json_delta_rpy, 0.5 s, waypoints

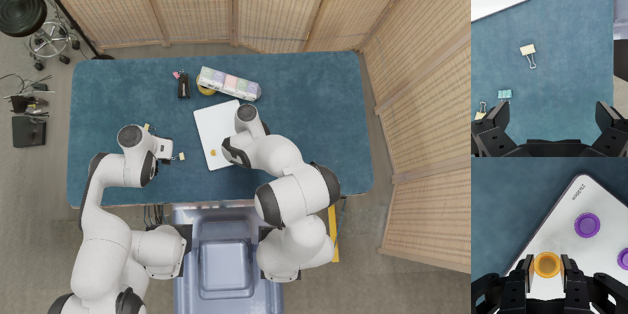R 466 -83 50, 1 0 -100, -81 59 -1, 27. L 322 249 239, 0 0 -100, -100 3 0, 85. Camera 101 -50 1427, 19 0 -98, 3 -100 0

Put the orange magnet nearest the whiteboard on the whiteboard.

{"right": {"position": {"x": 5.9, "y": 14.1, "z": -20.0}, "rotation": {"roll": 0.3, "pitch": 0.6, "yaw": 0.2}, "grip": 0.00}, "left": {"position": {"x": 0.1, "y": 0.0, "z": 0.0}}}
